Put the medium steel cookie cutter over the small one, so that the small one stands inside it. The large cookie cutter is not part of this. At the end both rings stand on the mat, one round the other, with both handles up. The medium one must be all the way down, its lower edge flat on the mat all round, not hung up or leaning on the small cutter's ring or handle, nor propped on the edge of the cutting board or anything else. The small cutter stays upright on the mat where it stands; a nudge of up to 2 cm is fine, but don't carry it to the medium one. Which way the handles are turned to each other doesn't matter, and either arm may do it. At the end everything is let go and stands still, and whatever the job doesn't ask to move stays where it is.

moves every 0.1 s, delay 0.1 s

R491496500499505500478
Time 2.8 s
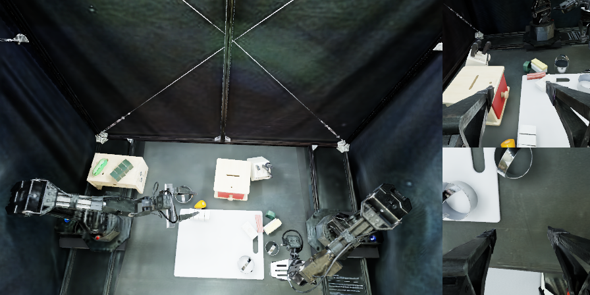C563 R562790267488598513599512499060 L485756321598518513511511401061

R482491500498510499478
R464483499495518499487
R453478497493524499500
R446475498493528498500
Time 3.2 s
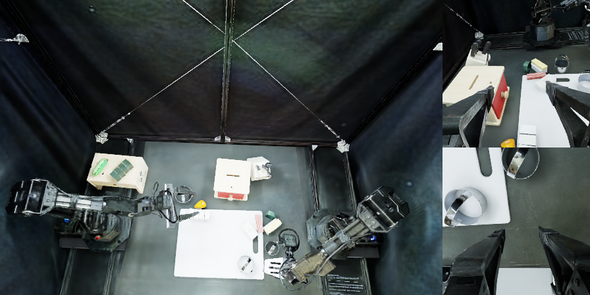C563 R555787268492599512598509485038 L485756321598518513511511401061

R444473497493528498500
R443474496492528498500
R443475496492529499500
R457487497494523500500
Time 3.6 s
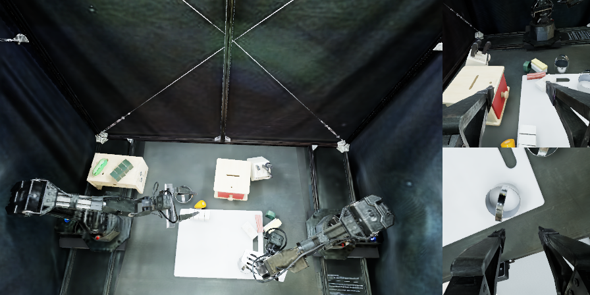C563 R537779268499600505588504452038 L485756321598518513511511401061

R471499497495517500500
R485506496496509501500
R491507496497504501500
R494505497499502502500
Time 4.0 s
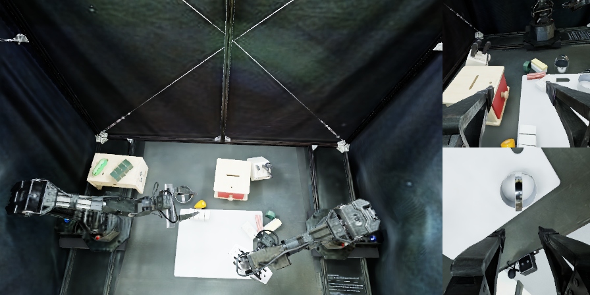C563 R528780269501600501578500437038 L485756321598518513511511401061

R497503498
R499500498
R500499498
R499498498
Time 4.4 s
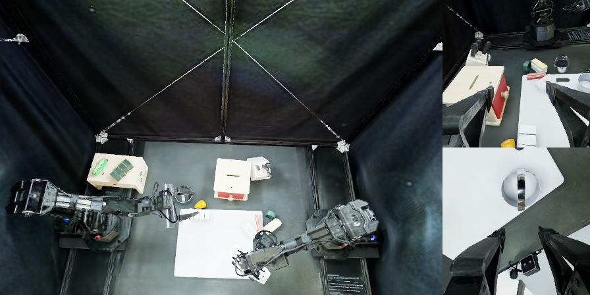C563 R527782269500600501577500436038 L485756321598518513511511401061

R499497498
R500497498
R500497497
R500497498
R499497498
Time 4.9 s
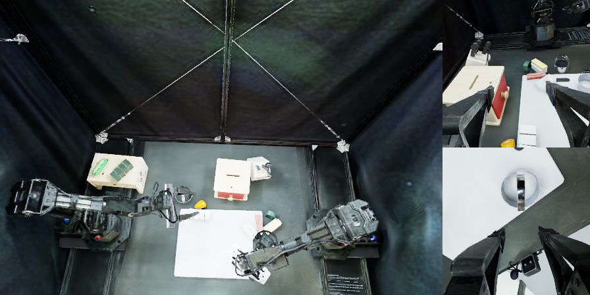C563 R527782269500600501577500436038 L485756321598518513511511401061

R499498499
R500498499
hold
R500498499
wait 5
R500505499
R500510499
R501519499
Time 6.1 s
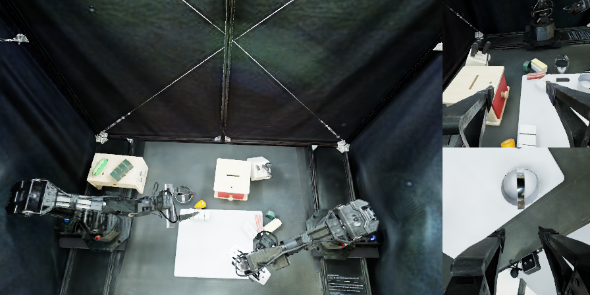C563 R527782268499600500576501436038 L485756321598518513511511401061

R501526499
R502532499
R502534500
R503532500
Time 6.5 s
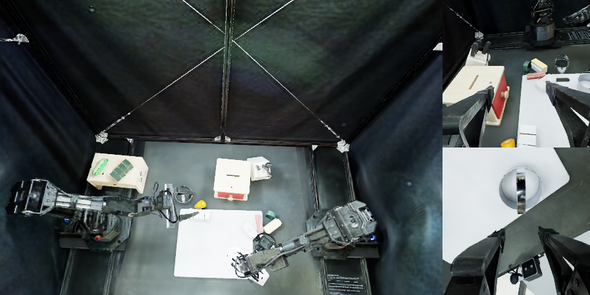C563 R526789267498600500576501436038 L485756321598518513511511401061

R502528501
R502523501
R502517501
R502511502
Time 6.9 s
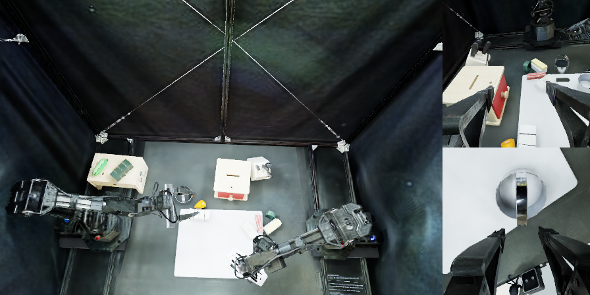C563 R526796267498600500576501436038 L485756321598518513511511401061

R503509502
R503507502
R503506502
R503506501
R503506501
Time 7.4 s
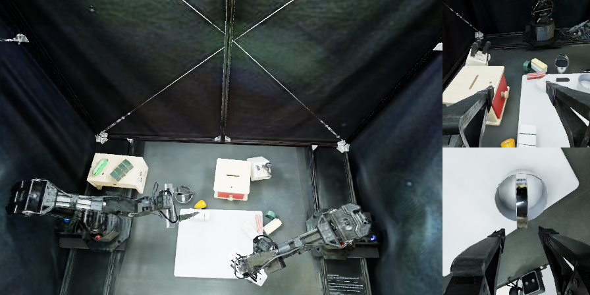C563 R526798267498600500576501436038 L485756321598518513511511401061

R502505502
R502503501
hold
hold
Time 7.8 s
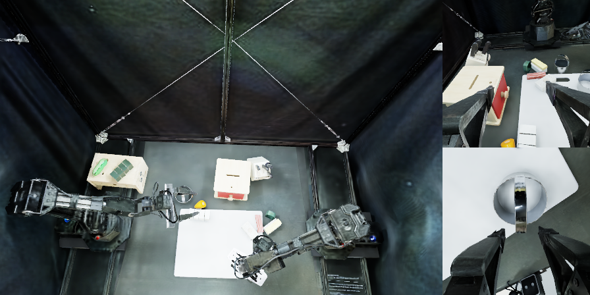C563 R527799267500600500576501436038 L485756321598518513511511401061

hold
R500501501500499500462
R499500500499500500462
R499500500499499500476
R499500500500499500489
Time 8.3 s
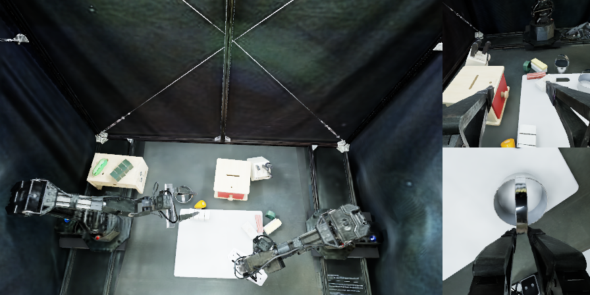C563 R527799267500600500577501436011 L485756321598518513511511401061

R499500500500500500489
R499500500500500500489
R500490500
R499481500
R498464500500490501490
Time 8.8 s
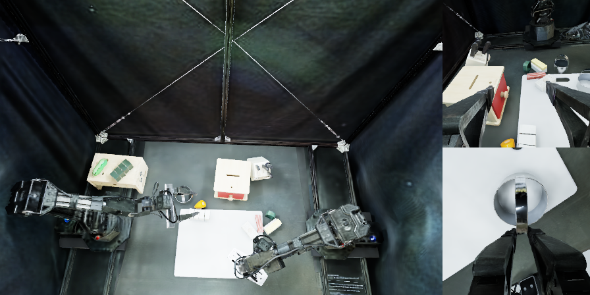C563 R528799268501600501577500436011 L485756321598518513511511401061

R497448498499480502490
R502442501499469502490
R508442504499462502490
R520451511499459502490
